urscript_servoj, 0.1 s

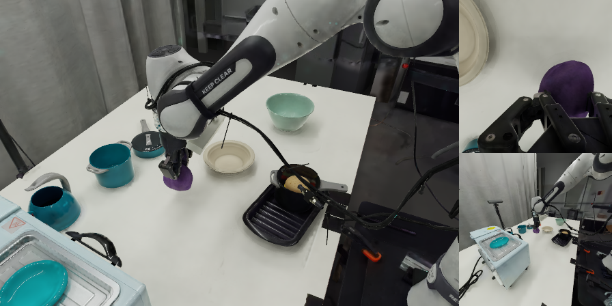R joints -16 31 12 -104 -9 135 -2, 649 -59 82, 0 -1 -100, -5 100 -1, 37. Camera 257 481 682, 33 -71 -62, -91 -42 0
servoj([-0.2713, 0.5355, 0.2020, -1.8159, -0.1615, 2.3513, -0.0339])
rq_move(146)

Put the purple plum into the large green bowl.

servoj([-0.3399, 0.4692, 0.2135, -1.8699, -0.1286, 2.3344, -0.1273])
rq_move(255)
